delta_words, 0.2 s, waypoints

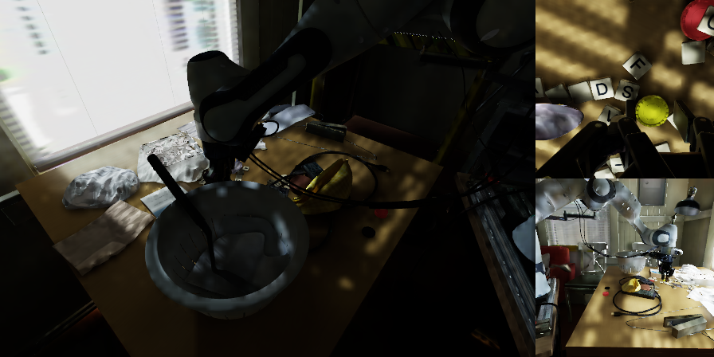R -118 505 560, 1 100 0, -31 0 -95, 40. Camera 520, 0 65 76, 100 0 0

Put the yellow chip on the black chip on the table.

R left 1 down 3 tipaway 0 close 1
